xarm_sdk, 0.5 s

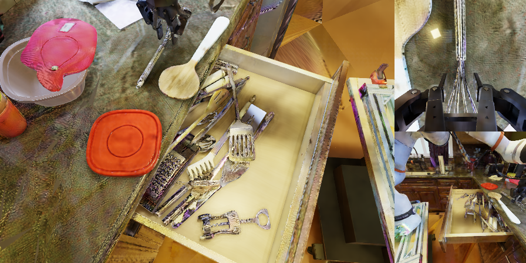R 704 -233 25, 0 0 -100, 93 -36 0, 40. Camera 593 288 514, 3 -45 -89, -100 -7 0
arm.set_servo_cartesian([704.4, -233.4, 24.5, -179.8, 0.2, 68.9])
arm.set_gripper_position(380)

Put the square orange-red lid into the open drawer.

arm.set_servo_cartesian([714.6, -183.5, 63.7, -185.5, 1.6, 65.2])
arm.set_gripper_position(0)
